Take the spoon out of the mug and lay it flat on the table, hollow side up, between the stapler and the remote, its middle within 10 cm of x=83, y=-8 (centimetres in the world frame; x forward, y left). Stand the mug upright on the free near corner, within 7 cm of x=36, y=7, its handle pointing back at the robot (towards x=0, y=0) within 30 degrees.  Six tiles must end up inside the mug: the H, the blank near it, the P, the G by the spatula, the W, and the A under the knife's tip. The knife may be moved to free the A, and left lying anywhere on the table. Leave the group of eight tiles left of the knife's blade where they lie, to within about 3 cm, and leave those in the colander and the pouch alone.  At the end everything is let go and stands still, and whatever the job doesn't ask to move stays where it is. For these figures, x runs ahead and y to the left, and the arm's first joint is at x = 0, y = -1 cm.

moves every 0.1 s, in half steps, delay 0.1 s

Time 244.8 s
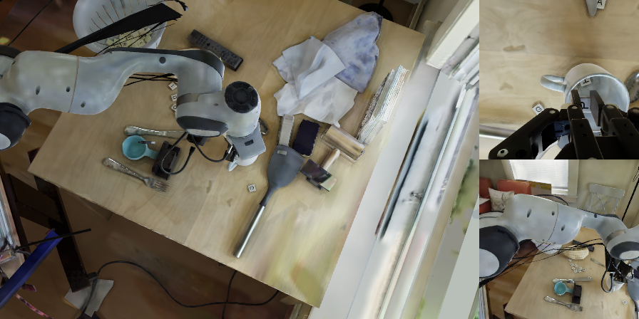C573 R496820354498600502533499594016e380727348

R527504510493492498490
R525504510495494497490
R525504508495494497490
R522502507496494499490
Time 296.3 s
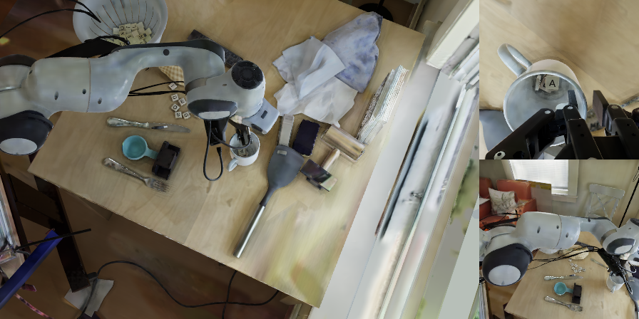C573 R499830366498600498476502597014e383742350

R511502502505502495485
R507504504505502497493
R503504505504500499493
R499504504502500500493
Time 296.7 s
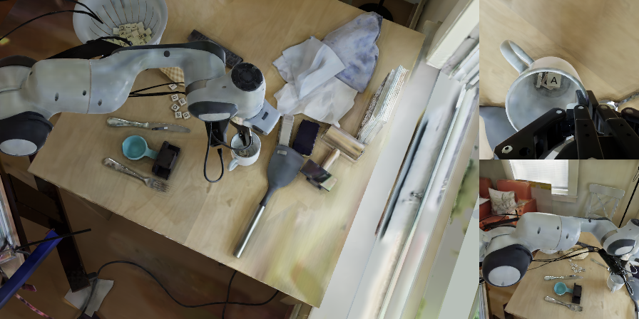C573 R500830365500600499477501597006e383742350

R499504504
R499504504
R499504504
R497504503
R491482504502502500493
R482460504
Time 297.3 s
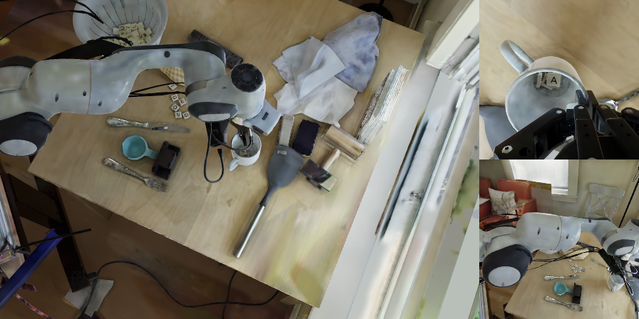C573 R501830366500600499477501597006e383741350

R465430508500506502493
R449402512501508504493
R425398522499510504493
R407406531497512505493
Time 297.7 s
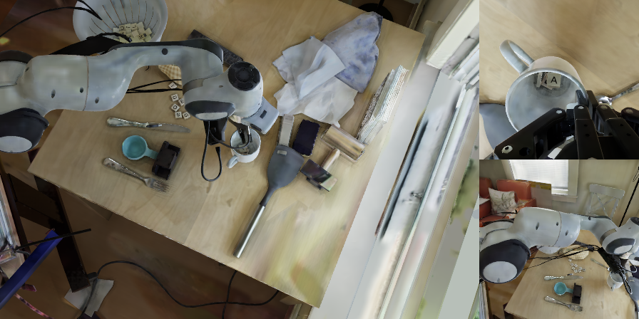C573 R499825368502600501479499598006e381733351

R394424532497512505493
R382446530495512505493
R377458526495514503493
R373466520495514503493
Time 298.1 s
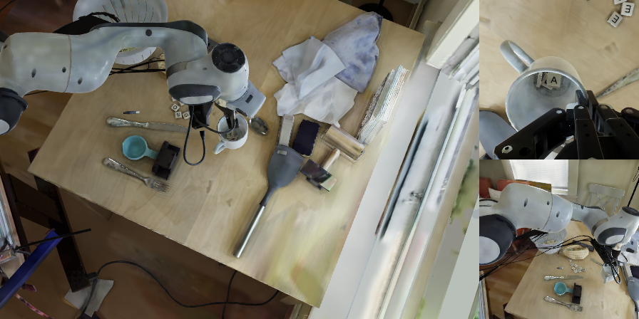C573 R488819376501600502482498598006e375719354

R393466509495512503493
R393464507494512501493
R395462507494512501493
R389462510494512499493
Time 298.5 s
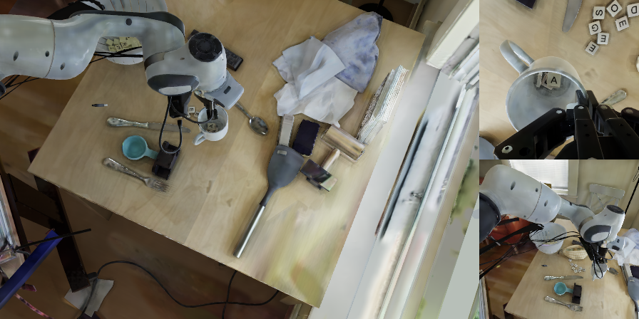C573 R474820382500600502487498599006e367707357

R405462506494510501493
R403462507494510499493
R401462505496510499493
R395462507496512499493
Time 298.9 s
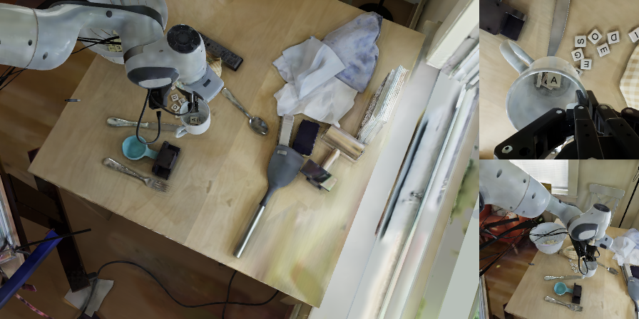C573 R464820386499600502489498599006e361700358

R410462501494510499493
R405462500494510499493
R403462501493510498493
R395462501493510498493
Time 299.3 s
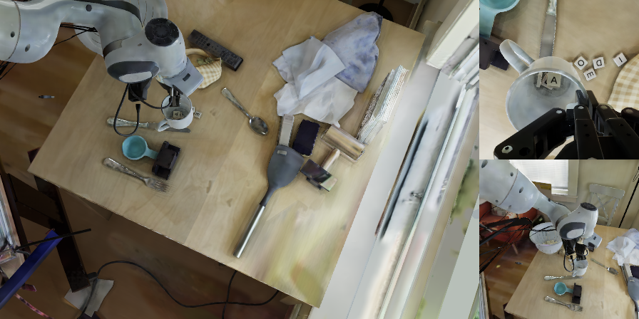C573 R452820390499600502493498600006e355694358

R411462497495510497493
R408462495495510497493
R406462494495510497493
R398464494495510497493
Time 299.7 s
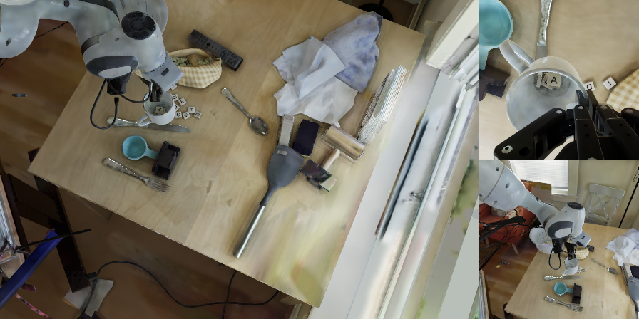C573 R438819393499600501497499600006e347688357

R414464492495510497493
R411462489497510497493
R408462487497510497493
R400464485498510499493
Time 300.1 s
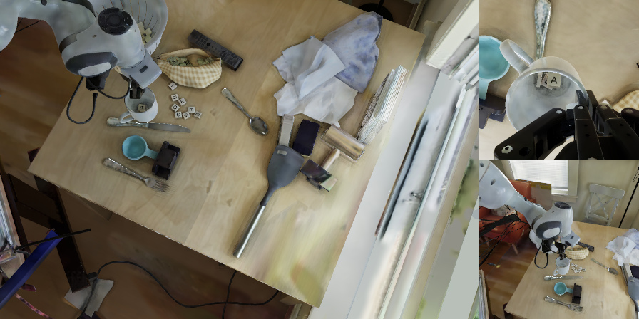C573 R428819394499600501499499600006e341684356

R416464485498508499494
R412464484498510499493
R410464485497510497493
R400466485497510497493
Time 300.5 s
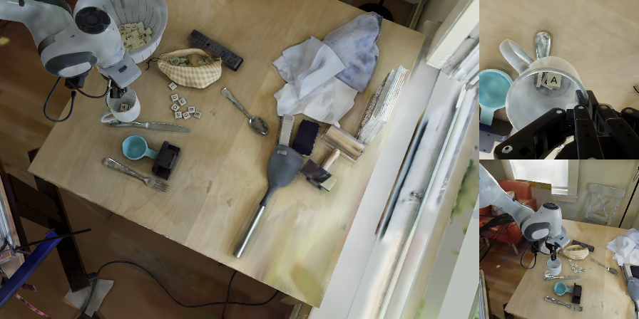C573 R414819394498600500503500600006e334679352

R415466488499508496493
R413472488499510496493
R411478490499510496493
R409484491499510496493
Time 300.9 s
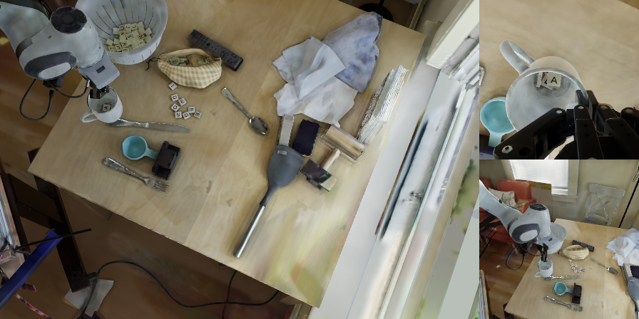C573 R403819393499600500506500600006e328677349

R417494495500510498493
R429500496500510498493
R446502499500508498493
R460500497501508496493
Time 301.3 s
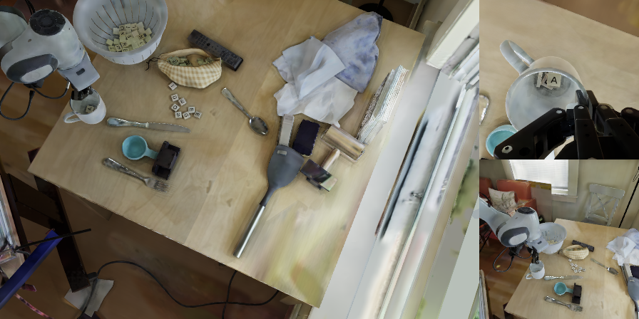C573 R392823394498600500509501600006e325676348

R471498499501506496493
R480496501499506496493
R484494502
R488494503
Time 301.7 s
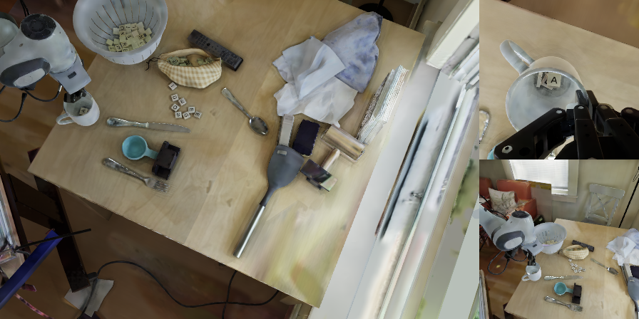C573 R387826394499600500511500599006e324675348

R490496502
R490498502500504498494
R492500502
R495498503
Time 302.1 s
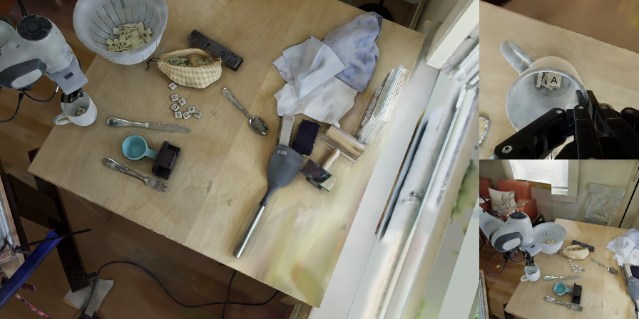C573 R386827394500600500511500599006e324676348

R499494502
R501490504
R503488503
R503486503
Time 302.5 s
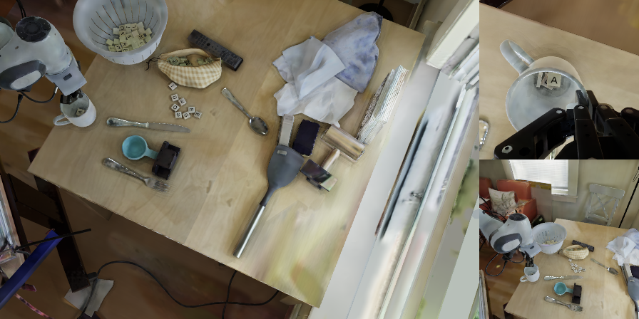C573 R385828394500600500511500599006e325676349

R503486503
R503486503
R504486501
R504488499
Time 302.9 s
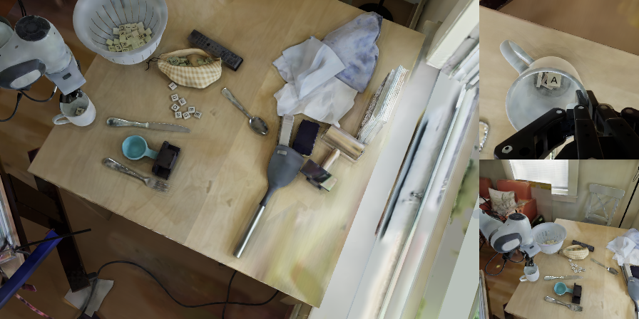C573 R385828395500600500513500599006e324676349

R503488497
R501492496
R497494495
R495498497
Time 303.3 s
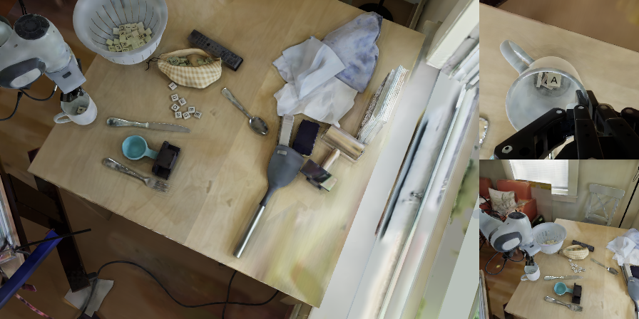C573 R386827395501600500513499599006e324675348

R495500497
hold
hold
hold
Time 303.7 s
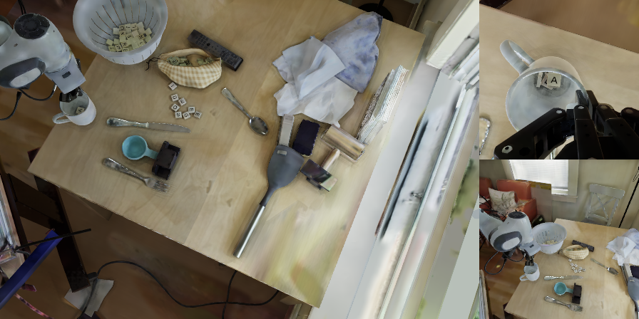C573 R386826394500600500513500599006e324675348

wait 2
R502506501
R503512503
R503514503
R505520503
R505526503
R505526505
R507530504
R508532508
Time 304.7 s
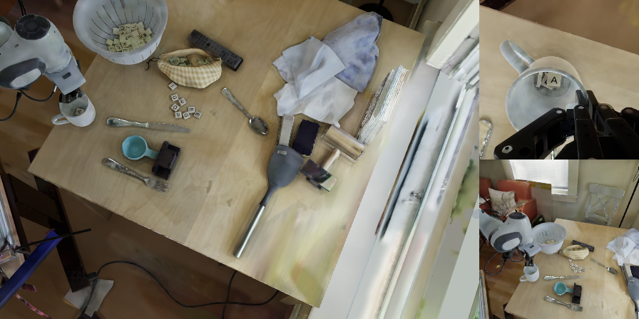C573 R385828394499600499513501599006e324676349

R511530510
R511532510
R511534512
R511530512
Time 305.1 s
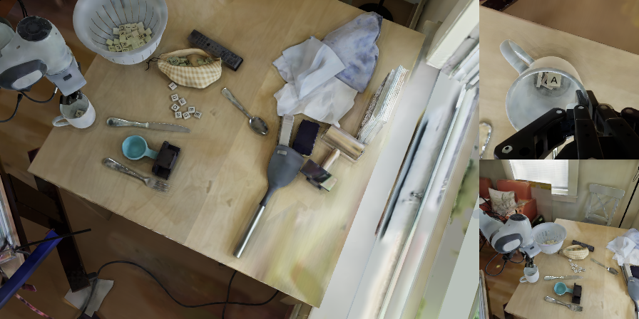C573 R385830393499600498513502599006e326676350

R511532512
R511532512
R500500500500500500494
hold
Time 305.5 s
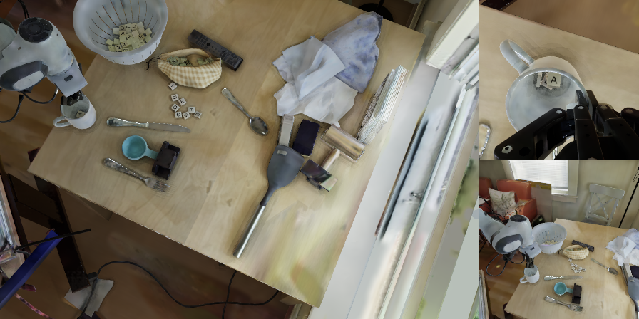C573 R385831393499600498513502599006e326677351

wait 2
R500500500500500500524
R500500500500500500524
R500500500500500500523
R500502498500500500514
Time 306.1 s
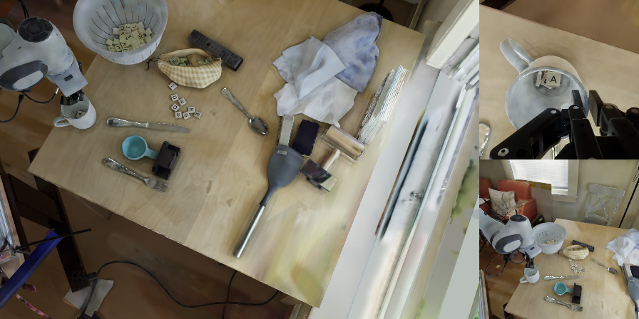C573 R385830394500600499513501599023e326677351

R498504499500500500506
R497506497
R498506499
R498506499
R498506499
R498506499
R500504498
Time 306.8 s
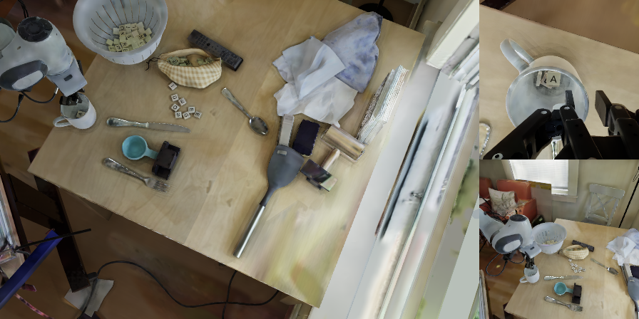C573 R385830393499600498513502599029e326676350

hold
R502476501
R502448501
R502410501
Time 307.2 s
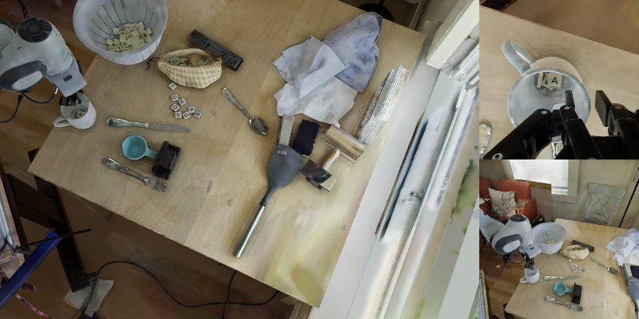C573 R385830393499600498512502599029e324676349

R502378501
R500374502
R500384498
R497422497
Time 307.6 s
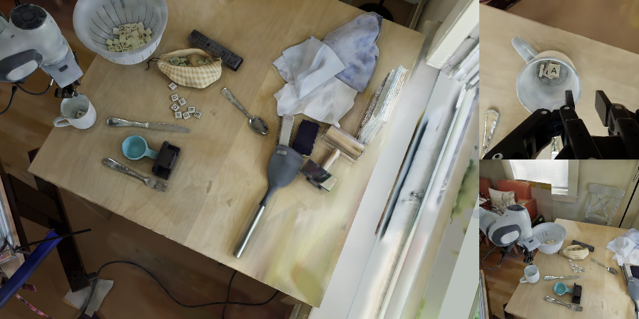C573 R385815394499600498512502599029e317673341

R497454495
R499480494
R499492494
R499496494
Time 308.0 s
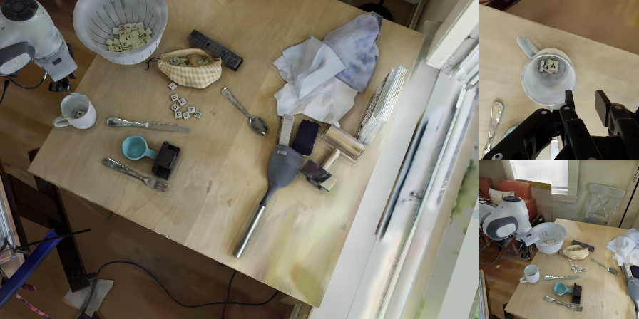C573 R385810394500600499512501599029e312672337

R501496494
R501494494
R501494496
R501494498
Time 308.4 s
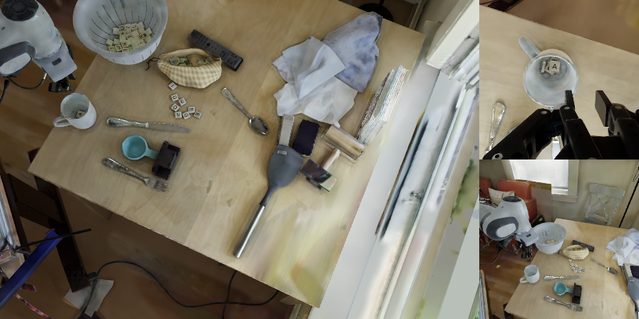C573 R385810393499600498513502599029e312672336

R502494500
R500496500
hold
hold
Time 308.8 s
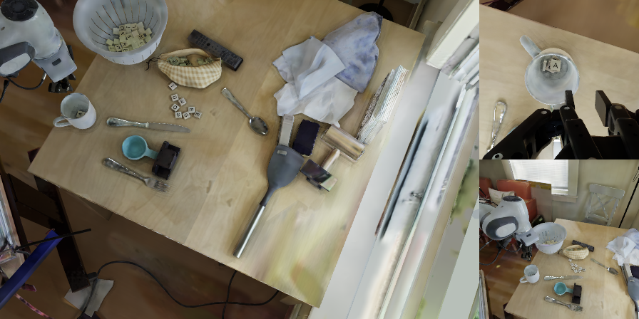C573 R385809393500600499513501599029e312672336

hold
hold
hold
hold
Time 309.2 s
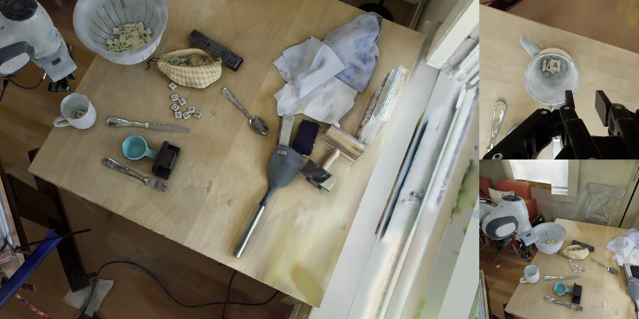C573 R385809393500600499513501599029e312672336

hold
hold
hold
hold
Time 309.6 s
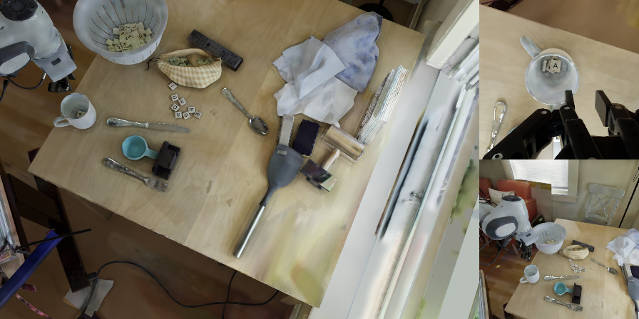C573 R385809393500600498513502599029e312672336

hold
hold
hold
hold
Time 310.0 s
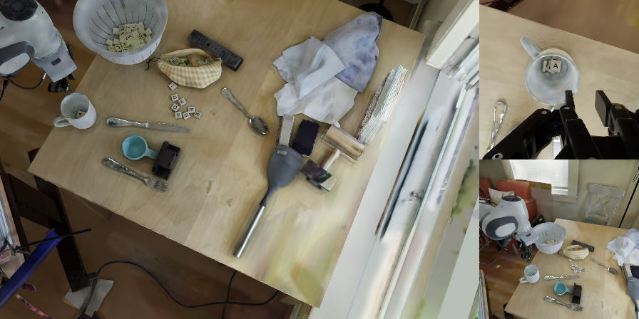C573 R385809393500600498513502599029e312672336

hold
hold
hold
hold
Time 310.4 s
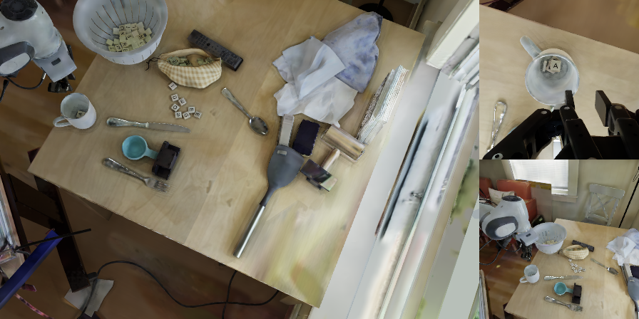C573 R385809393500600498513502599029e312672336

done
